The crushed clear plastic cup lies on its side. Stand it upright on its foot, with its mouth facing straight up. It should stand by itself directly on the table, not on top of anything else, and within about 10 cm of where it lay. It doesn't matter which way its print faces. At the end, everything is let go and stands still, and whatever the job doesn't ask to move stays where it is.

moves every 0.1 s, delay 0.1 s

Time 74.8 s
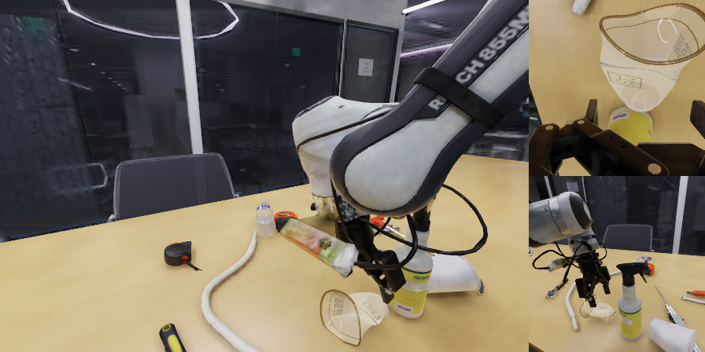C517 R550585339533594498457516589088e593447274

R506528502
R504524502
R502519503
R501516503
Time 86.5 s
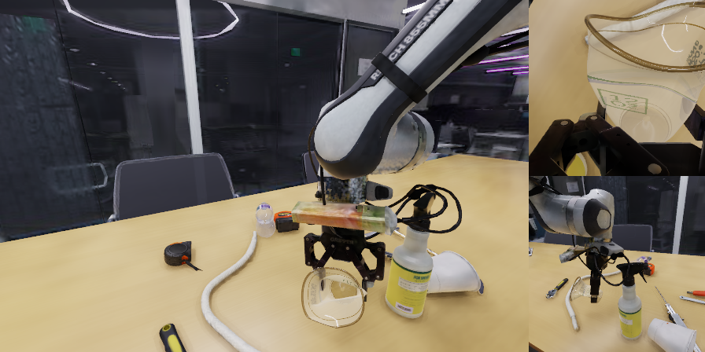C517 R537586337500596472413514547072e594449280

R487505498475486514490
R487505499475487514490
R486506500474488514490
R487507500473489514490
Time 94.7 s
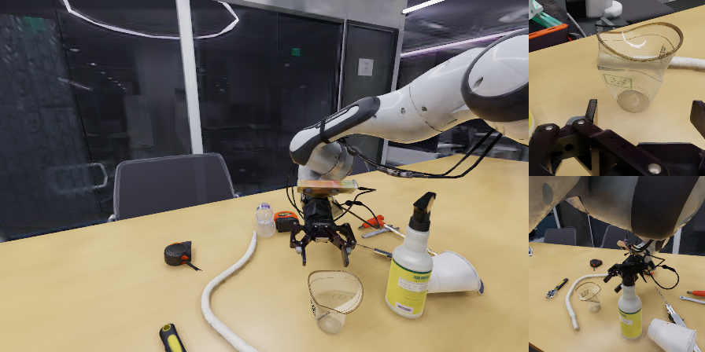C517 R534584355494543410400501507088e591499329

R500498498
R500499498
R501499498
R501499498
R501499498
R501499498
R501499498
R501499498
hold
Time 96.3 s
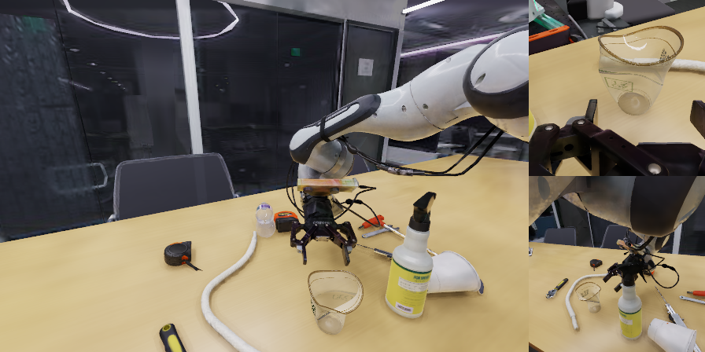C517 R535583354494543410400502507088e592498328

done
